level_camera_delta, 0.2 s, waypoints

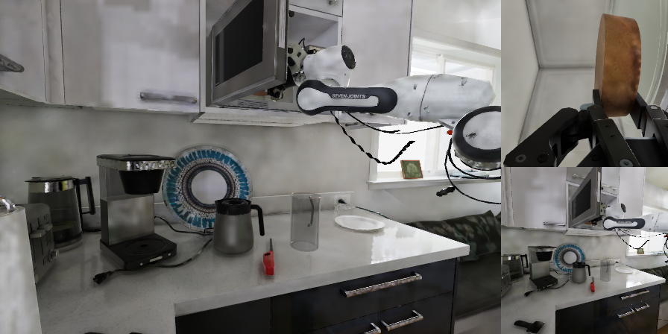R 48 -242 959, -65 4 76, 1 100 -4, 31. Camera 376, 0 8 100, 100 -1 0

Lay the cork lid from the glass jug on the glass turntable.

R499503504501502498469
